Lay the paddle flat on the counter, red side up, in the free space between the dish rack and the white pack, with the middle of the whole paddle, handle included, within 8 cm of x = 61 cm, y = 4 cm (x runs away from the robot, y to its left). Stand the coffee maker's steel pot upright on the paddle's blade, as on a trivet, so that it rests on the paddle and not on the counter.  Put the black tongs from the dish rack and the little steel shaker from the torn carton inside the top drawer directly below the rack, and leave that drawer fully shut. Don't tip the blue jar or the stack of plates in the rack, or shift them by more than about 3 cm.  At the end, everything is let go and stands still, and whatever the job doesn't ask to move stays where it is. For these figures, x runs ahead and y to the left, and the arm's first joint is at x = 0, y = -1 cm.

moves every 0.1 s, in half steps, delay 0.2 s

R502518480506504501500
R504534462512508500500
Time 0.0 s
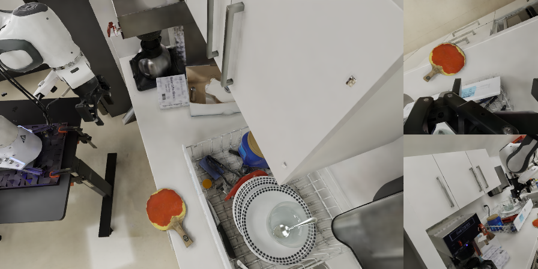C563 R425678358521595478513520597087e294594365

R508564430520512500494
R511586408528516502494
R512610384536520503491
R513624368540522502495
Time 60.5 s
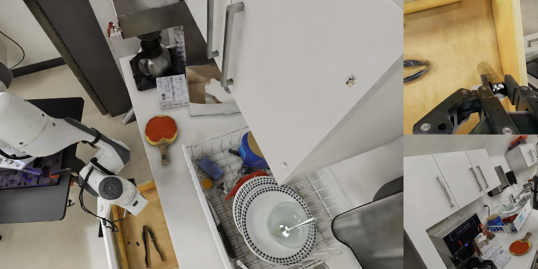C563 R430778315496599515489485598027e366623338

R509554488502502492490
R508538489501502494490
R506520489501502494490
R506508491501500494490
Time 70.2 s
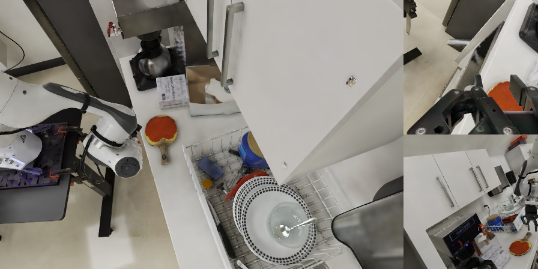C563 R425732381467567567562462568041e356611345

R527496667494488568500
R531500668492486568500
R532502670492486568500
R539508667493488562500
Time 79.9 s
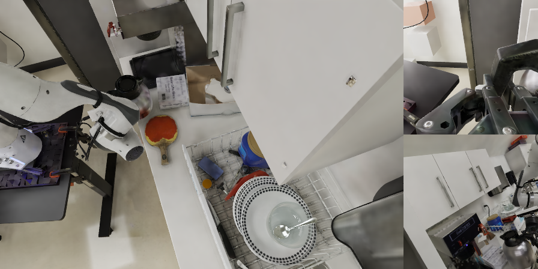C563 R398726401448528581585510551018e359613345

R590500419497506493490
R605506454495500493490
R616514483495496497490
R608524500496496499490
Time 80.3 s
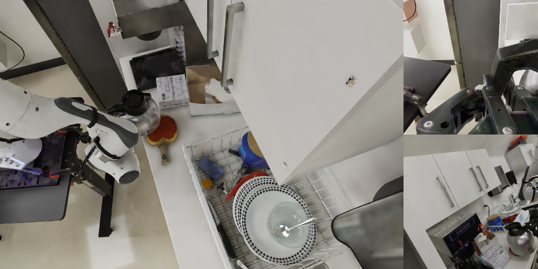C563 R407725388458531585590508542018e359614341

R599534506
R568544506
R543552501
R523550497
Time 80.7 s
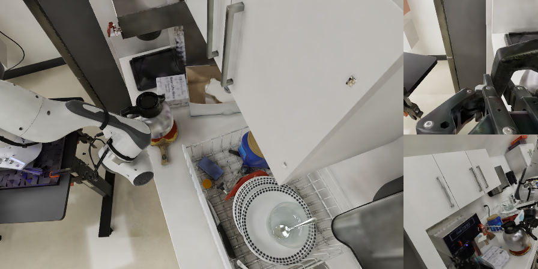C563 R422728388459534585591508541018e364620339

R514546493
R512538490496494497490
R510534490495494497490
R511528488495494495490
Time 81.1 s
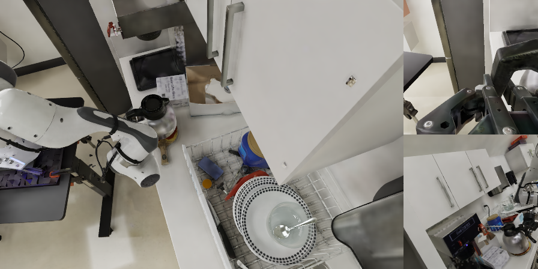C563 R423733388459531586591510541018e368625338

R511524488495494495490
R510520490495494495490
R510520490495494495490
R510518490495494495490
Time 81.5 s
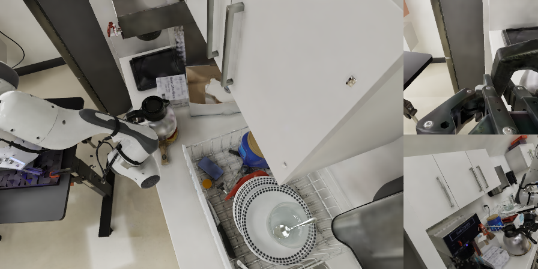C563 R423734388459531586591510540018e369626337

R510518490495494495490
R508518491495492495514
R505514495497494495511
R502510498498496498511
R495512497
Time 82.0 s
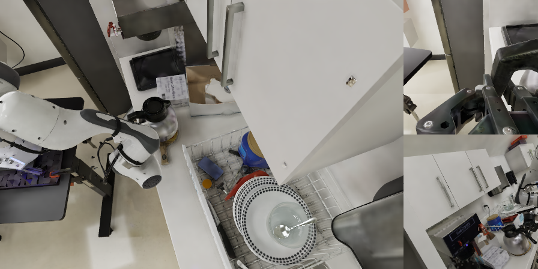C563 R425735387458533585591507542026e369627338

R491514496
R491514496
R493512496
R494510499
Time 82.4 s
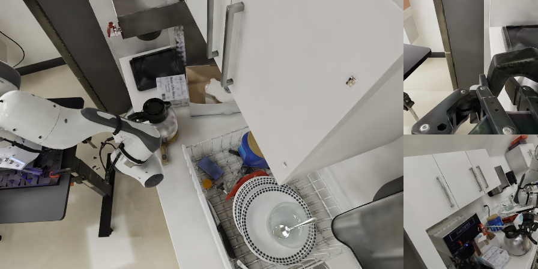C563 R425735387458534584590507543029e370627338

R496506499
hold
hold
hold
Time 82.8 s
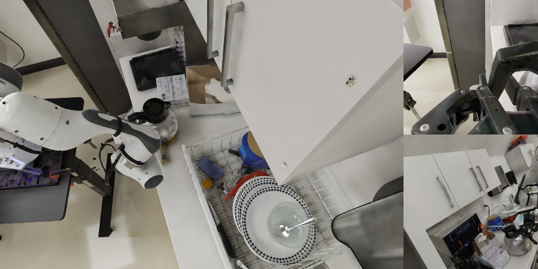C563 R424736387457533584590508543029e370628338

hold
hold
hold
R506496489498500500505
R510492480498500500505
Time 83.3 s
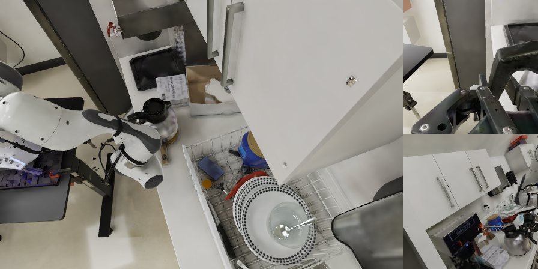C563 R424736387457533584590509542029e370628338

R519488467498500498508
R525482458500500498505
R530470445
R532462435
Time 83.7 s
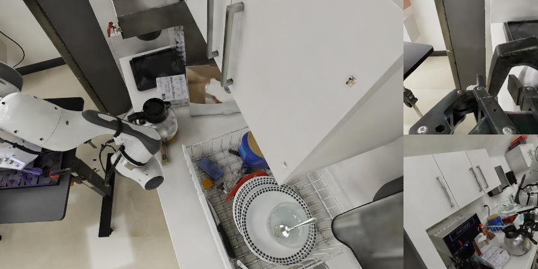C563 R426736384458536583590509542039e370628337

R535446428
R538436424
R537428430505500503500
R536424434
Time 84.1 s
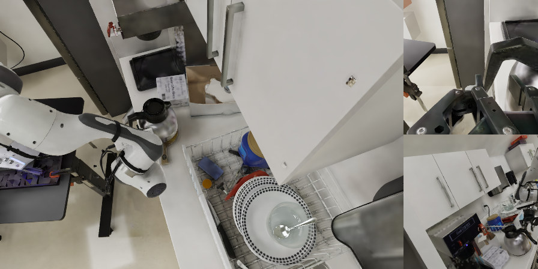C563 R430729374458536583590509542039e369628335

R531436447
R525446456
R516468471
R510484484
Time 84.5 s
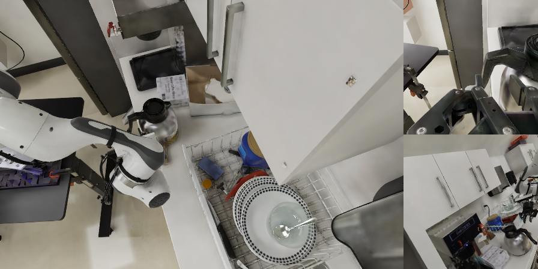C563 R435719366458536584591509541039e368628333

R504496491506498501500
R501500494506498501500
R501500494506498501500
R503498495
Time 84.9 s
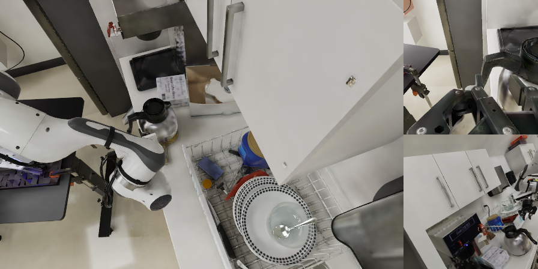C563 R436717365458536583590509542039e368628332

R503498495
R503498496
hold
hold
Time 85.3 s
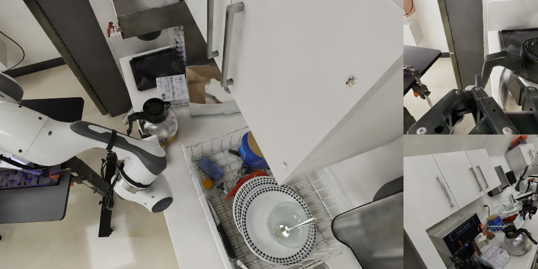C563 R436717363457534584590509542039e369630331

R499498504
hold
hold
hold
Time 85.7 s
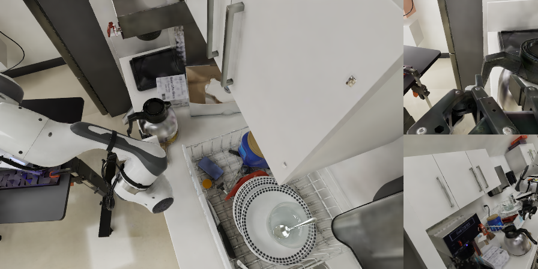C563 R436717364457534584590509542039e369630331

hold
hold
hold
hold
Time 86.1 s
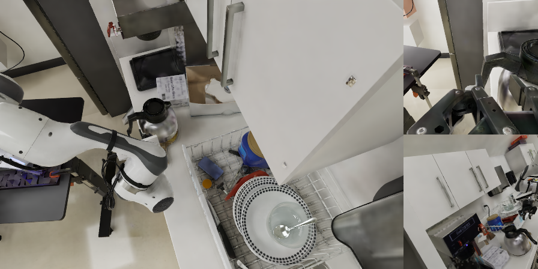C563 R436717364457534584590508543039e369630331

hold
hold
hold
hold
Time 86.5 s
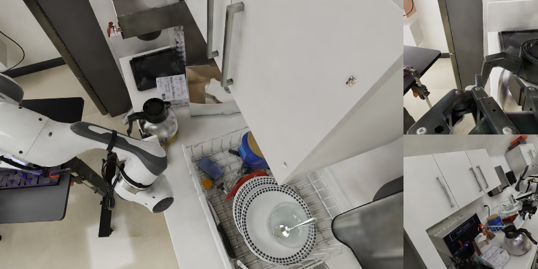C563 R436717364457534584590508543039e369630331

hold
hold
hold
hold
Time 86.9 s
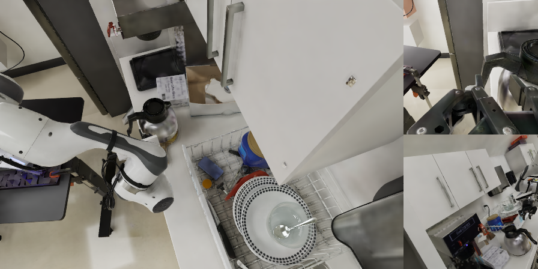C563 R436717364457534584590508543039e369630331

done
